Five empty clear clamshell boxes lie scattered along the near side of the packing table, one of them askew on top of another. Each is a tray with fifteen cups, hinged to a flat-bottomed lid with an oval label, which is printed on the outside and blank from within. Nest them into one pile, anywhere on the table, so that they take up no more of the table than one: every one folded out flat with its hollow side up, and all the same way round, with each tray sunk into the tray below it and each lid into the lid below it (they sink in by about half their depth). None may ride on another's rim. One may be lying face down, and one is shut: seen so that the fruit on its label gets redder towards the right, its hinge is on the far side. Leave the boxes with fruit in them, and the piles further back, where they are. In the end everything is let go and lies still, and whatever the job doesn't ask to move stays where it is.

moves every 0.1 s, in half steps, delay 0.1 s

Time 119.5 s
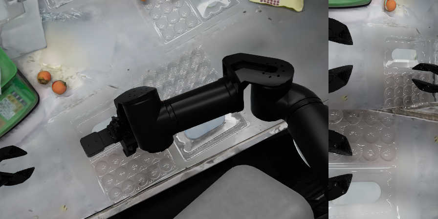C578 R465747272477596486450501587037e553659290 L405723260539589523551500414042e401635167

R503524503
R501522503
R502524501
R502516501503500499462
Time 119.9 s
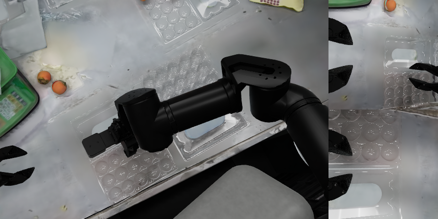C578 R465751272477596486450501587037e552660290 L405723260539589523551500414042e401635167

R502508501503500499462
R502502501501500498472
R504502501501500498485
R504502501500500500485
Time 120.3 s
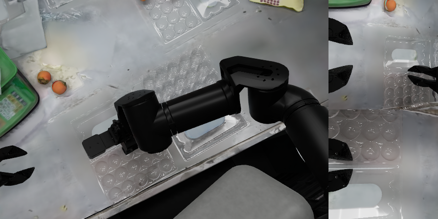C578 R465752272477596487450500587016e552660289 L405723260539589523551500414042e401635167

R504502501500500500485
R504490501
R502478501
R498468499
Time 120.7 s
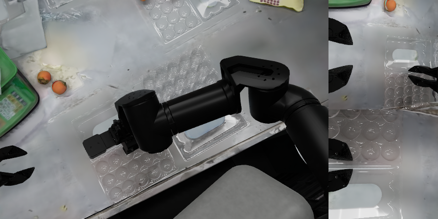C578 R466752272478597487450500587016e552660289 L405723260539589523551500414042e401635167

R494464500
R496466500
R497468501
R497466501
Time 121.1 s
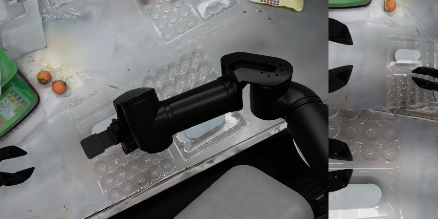C578 R466746272478597487450501587016e552658291 L405723260539589523551500414042e401635167

R495466502
R495466502e494474510
R496466500e495472513
R495466507
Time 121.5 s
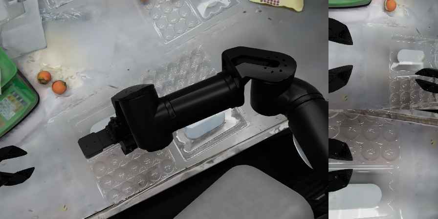C578 R466740271478596486450501587016e552655292 L405723260539589523551500414042e401635167

R497468503
R497466503
R495466502
R495466502
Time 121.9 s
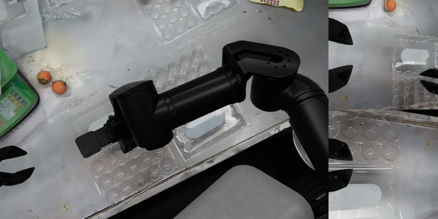C578 R466735272478597487450501587016e551651294 L405723260539589523551500414042e401635167

R496466500e494468510
R496476499e495474509
R495488509
R499498504
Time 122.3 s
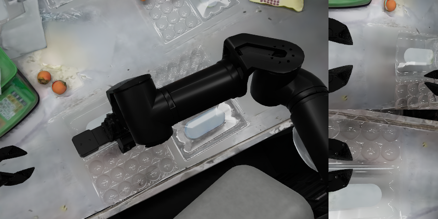C578 R465730272478596486450501587016e551647296 L405723260539589523551500414042e401635167

hold
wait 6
R511498504500490500490
R522498509500478500490
R521500512503484499490
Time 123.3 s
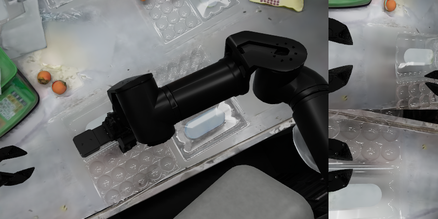C578 R466729272477596484446501584016e552645297 L405723260539589523551500414042e401635167

R521502512503484499490
R522500509500478500490
R531502518501474498490
R532500517503472499490
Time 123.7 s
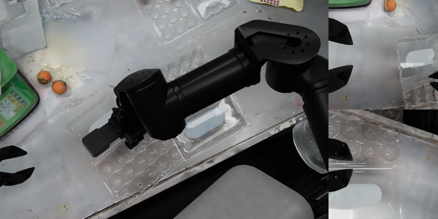C578 R470729274480596481434500575016e556639300 L405723260539589523551500414042e401635167

R534500517503472499490
R533500515501472498490
R532502517501474498490
R530502516503472499490
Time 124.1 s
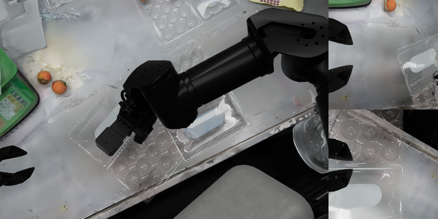C578 R476728276484596478420500560016e561632303 L405723260539589523551500414042e401635167

R532502517503472499490
R530500516501472498490
R530500516501472498490
R529502520503472499490
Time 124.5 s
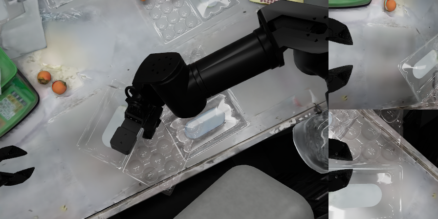C578 R482728278489596475409500541016e564628304 L405723260539589523551500414042e401635167

R531502520501470498490
R530502518501470498490
R528502521503472499490
R529500520500470500490
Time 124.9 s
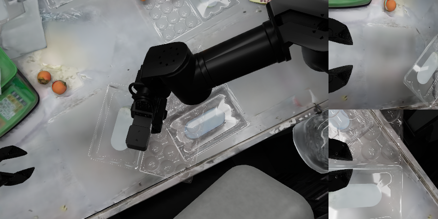C578 R487728280495596474402500519016e567626305 L405723260539589523551500414042e401635167

R529500520500468500490
R528502521503470499490
R527502519501468498490
R527502519501466498490
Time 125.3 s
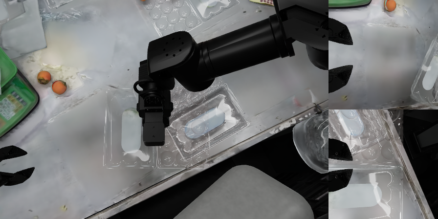C578 R493728283502596473400500494016e568625305 L405723260539589523551500414042e401635167

R524502522502466501490
R523500517500466500490
R524502520501466498490
R523502519503464499490
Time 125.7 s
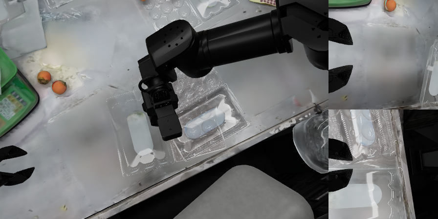C578 R499728286508596475405500468016e567625305 L405723260539589523551500414042e401635167

R523502519502464501490
R521502519500464500490e488512498
R519502518500466500490e486516497
R517502513500466500490
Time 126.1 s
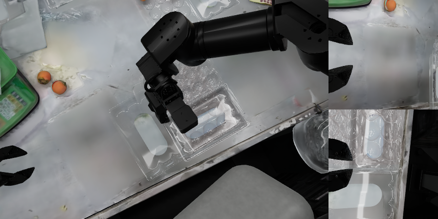C578 R504728290516596479419500441016e563626304 L405723260539589523551500414042e401635167

R516502515500464500490
R514502514500464500490
R512502513500466500490
R512502513499464502490
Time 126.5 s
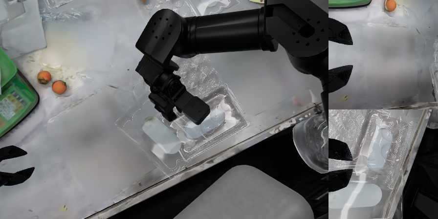C578 R508728293521596484436501423016e560627303 L405723260539589523551500414042e401635167

R510502512499464502490
R510502512500466500490
R507502509500464500490e484522492
R507502509497466501490e488522493
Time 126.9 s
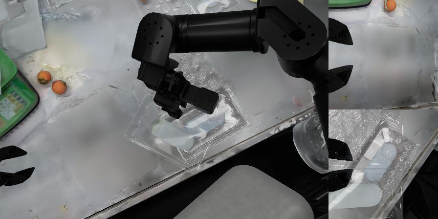C578 R512728296525596491459502409016e556629302 L405723260539589523551500414042e401635167

R500502500497480501490
R499500502499482502490
R504502506500474500490
R502502501497478501490
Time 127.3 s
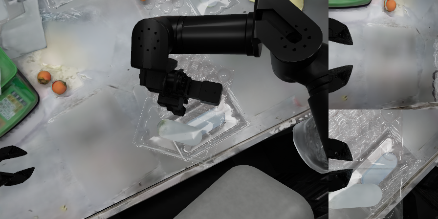C578 R514728299526596496477502403016e554631301 L405723260539589523551500414042e401635167

R498502499497478501490
R501502503497476501490e491476501
R501498503499476502490
R503498508502476501490
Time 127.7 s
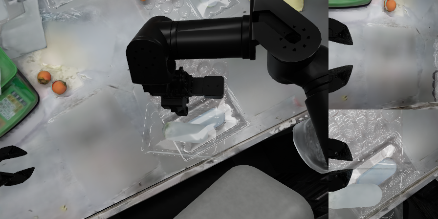C578 R514729299526597498494500400016e553631301 L405723260539589523551500414042e401635167

R504500506500476500490
R504500506500474500490
R504500501500484500490
R504500501500482500490e497474501
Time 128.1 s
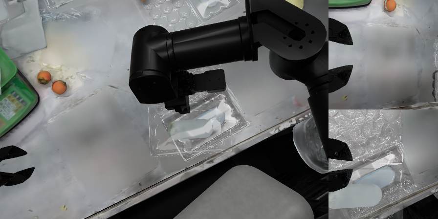C578 R515729301526597503510501400016e553627301 L405723260539589523551500414042e401635167

R506500507500476500490e497466501
R505498508501474498490
R504502506501472498490
R502502505500468500490
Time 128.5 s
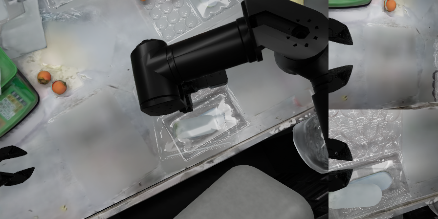C578 R516729303525597507526501403016e553622301 L405723260539589523551500414042e401635167

R504502500500476500490e491450495
R505500504500474500490e488444493
R505498515503466499490
R508500507501478498490
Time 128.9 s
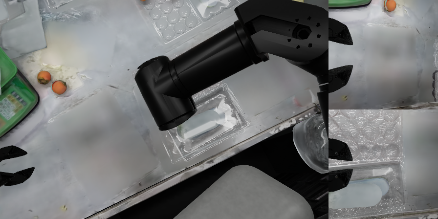C578 R515729304522597512545501411016e552614301 L405723260539589523551500414042e401635167

R504500500501494498490
hold
hold
hold
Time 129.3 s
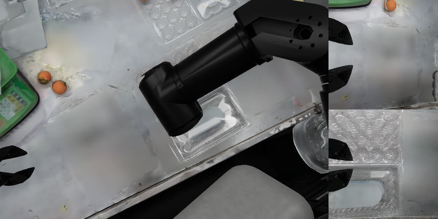C578 R516729304522596514550501413016e552612301 L405723260539589523551500414042e401635167

hold
R505506504
R514512508
R520518510
R522518509
R518518505
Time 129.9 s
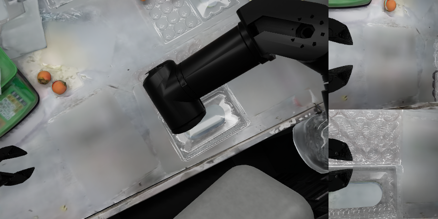C578 R518731306522597514550501413016e554613301 L405723260539589523551500414042e401635167

R516520502
R509522499
R504520500
R501520498
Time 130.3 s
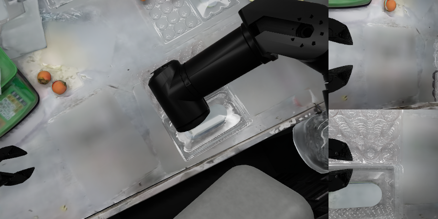C578 R521734307522596514550501413016e555615302 L405723260539589523551500414042e401635167

R501520498
R503514499500498500523
R503506499500498500523
R501502498500500500519
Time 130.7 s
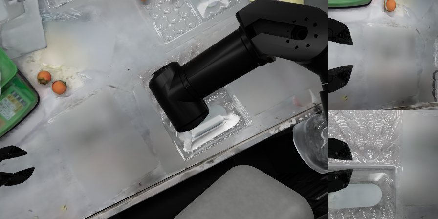C578 R521737307522596514550501414024e555616302 L405723260539589523551500414042e401635167

R501502498498500499508
hold
hold
hold
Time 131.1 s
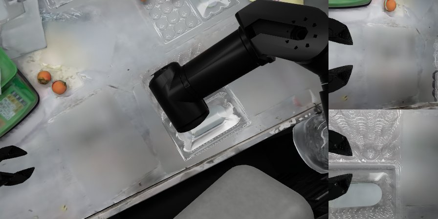C578 R521737307522597514551501414037e555616302 L405723260539589523551500414042e401635167

hold
R500490500
R500478500
R500472500
R500470500
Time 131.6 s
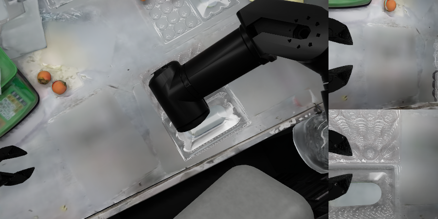C578 R521735307522596514551500414037e555615302 L405723260539589523551500414042e401635167

R498470499500500500509
R498470499500500500509
R500470500500500500515
R500470500500500500511
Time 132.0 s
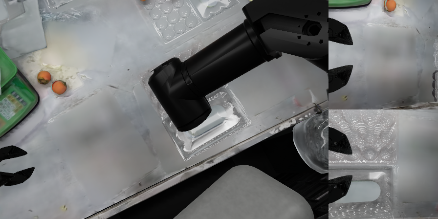C578 R521729307523596514550500414045e556611302 L405723260539589523551500414042e401635167

R500470500500500500515
R501470498500500500510
R501470498500500500514
R498470499500500500510
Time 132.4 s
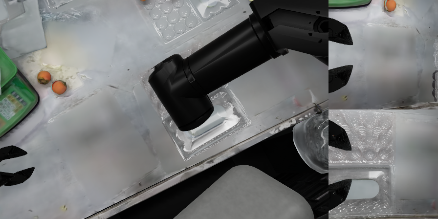C578 R521724307523596514550500414061e557607301 L405723260539589523551500414042e401635167

R498470499500500500514
R500470500500500500510
R500470500500498500514
R500470500500498500510
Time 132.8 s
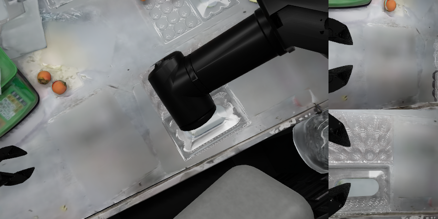C578 R521718307523596514550500414076e558602301 L405723260539589523551500414042e401635167

R500470500501500503514
R500470500501500503510e504466491
R500482500500500500507e497474490
R500492504
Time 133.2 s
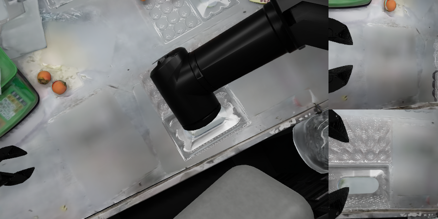C578 R521713306522597514550501414090e559598300 L405723260539589523551500414042e401635167

hold
hold
hold
hold
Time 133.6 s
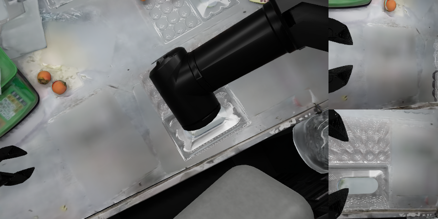C578 R521713307522597514551501414092e559597299 L405723260539589523551500414042e401635167

hold
hold
hold
hold
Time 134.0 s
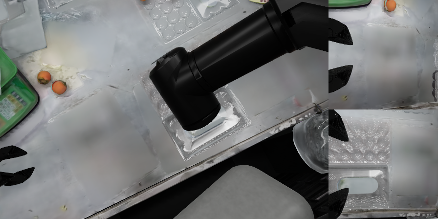C578 R521713307522597514550501414092e559597299 L405723260539589523551500414042e401635167

hold
hold
hold
hold
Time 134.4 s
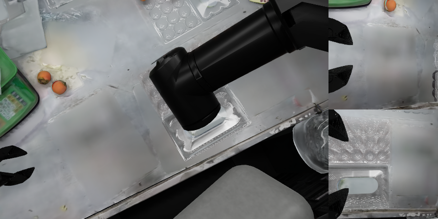C578 R521713307522597514550501414092e559597299 L405723260539589523551500414042e401635167

hold
hold
hold
hold
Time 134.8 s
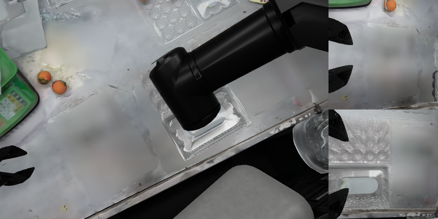C578 R521713307522597514550501414092e559597299 L405723260539589523551500414042e401635167

done
